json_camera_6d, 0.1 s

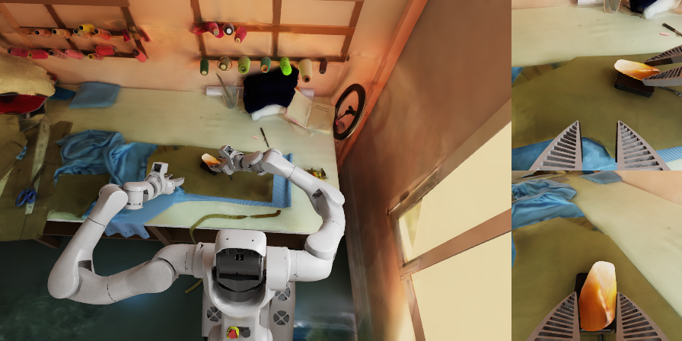R -205 -37 1373, -65 -1 76, 53 -72 44, 50. L -363 36 1265, 16 -14 98, 97 21 -13, 47. Camera 1220, 0 -52 -85
{"right": {"position": [-0.205, -0.037, 1.373], "rotation": [-0.540, -0.695, -0.474, 0.535, -0.718, 0.445], "gripper": 0.050}, "left": {"position": [-0.363, 0.036, 1.265], "rotation": [0.184, -0.969, -0.165, 0.970, 0.206, -0.127], "gripper": 0.047}}

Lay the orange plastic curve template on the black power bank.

{"right": {"position": [-0.209, -0.034, 1.375], "rotation": [-0.539, -0.696, -0.475, 0.537, -0.718, 0.443], "gripper": 0.040}, "left": {"position": [-0.363, 0.036, 1.265], "rotation": [0.185, -0.969, -0.163, 0.970, 0.206, -0.127], "gripper": 0.049}}
